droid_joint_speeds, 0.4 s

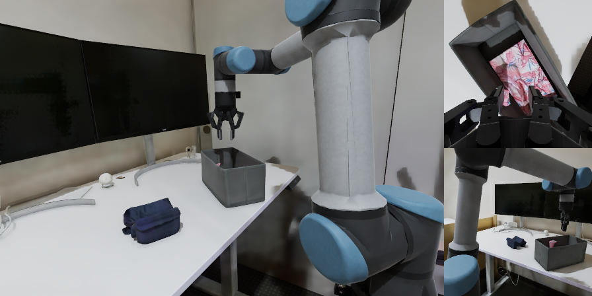R joints -215 -81 91 -100 -90 34, 532 -207 209, 0 0 -100, -93 -36 0, 34. Camera 47 555 366, 54 -81 -22, -84 -55 -3

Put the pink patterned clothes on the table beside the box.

[-0.01, 0.17, 0.37, -0.54, 0.00, -0.01, 0.60]
